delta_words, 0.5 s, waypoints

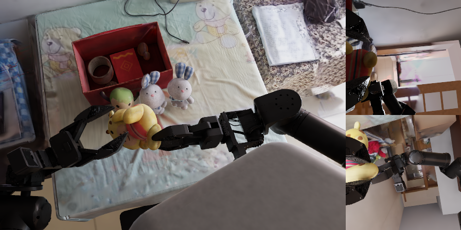R -42 650 149, -97 -15 -18, 10 -97 23, 31. L -128 612 190, 87 -14 48, 49 11 -86, 66. Camera 868, 0 95 32, 100 0 0

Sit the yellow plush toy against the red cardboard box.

R right 0 tipaway 0 close 31 L right 25 up 5 away 15 tipnear 1 tipright 1 close 41
